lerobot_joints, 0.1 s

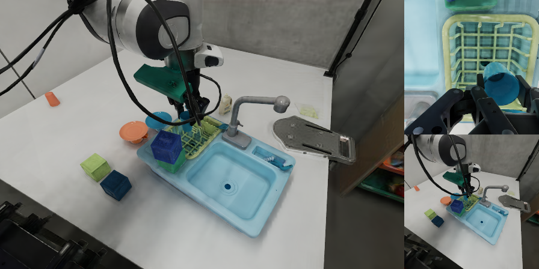R joints -15 32 1 -112 -2 145 2, 599 -145 165, 0 0 -100, 22 98 0, 42. Camera 218 -361 554, 63 28 -72, 41 -91 1
{"j1.pos": -14.9, "j2.pos": 32.5, "j3.pos": 1.1, "j4.pos": -112.5, "j5.pos": -2.2, "j6.pos": 144.7, "j7.pos": 1.8, "grip.pos": 47}

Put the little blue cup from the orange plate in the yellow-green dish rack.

{"j1.pos": -14.8, "j2.pos": 34.0, "j3.pos": 1.0, "j4.pos": -112.1, "j5.pos": -2.4, "j6.pos": 145.9, "j7.pos": 2.0, "grip.pos": 2}
